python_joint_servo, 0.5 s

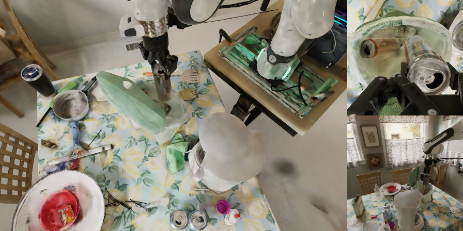R joints -39 3 20 -117 7 118 -31, 530 -161 368, 1 14 -99, -16 98 14, 55. Camera 808 215 962, -30 -34 -89, -76 65 1
arm.servo_j([-0.685, 0.056, 0.343, -2.034, 0.121, 2.067, -0.548])
arm.gripper.move(0.055)

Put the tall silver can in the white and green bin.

arm.servo_j([-0.697, 0.105, 0.340, -1.958, 0.145, 2.015, -0.633])
arm.gripper.move(0.054)
